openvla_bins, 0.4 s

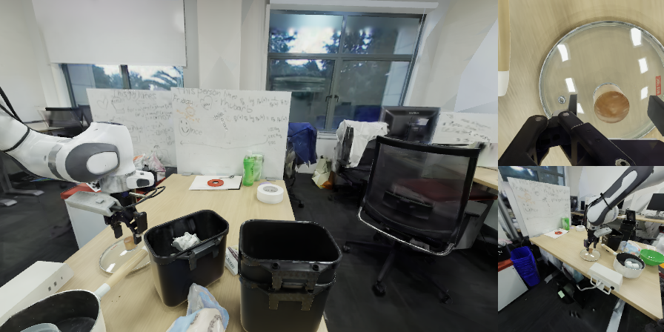R -366 220 600, -4 96 29, -95 -13 28, 72. Camera 474, 4 -95 -31

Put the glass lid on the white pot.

128 133 130 128 128 128 209
